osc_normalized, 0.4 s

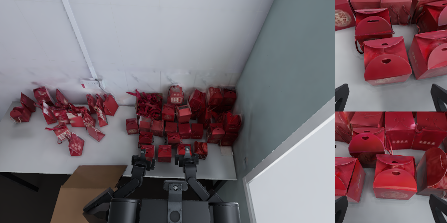R 400 -83 165, 77 8 -64, 10 -99 0, 99. L 376 173 154, 76 -12 -64, -15 -99 0, 99. Camera -113 43 1385, 57 0 -82, 3 -100 2

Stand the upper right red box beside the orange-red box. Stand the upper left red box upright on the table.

done
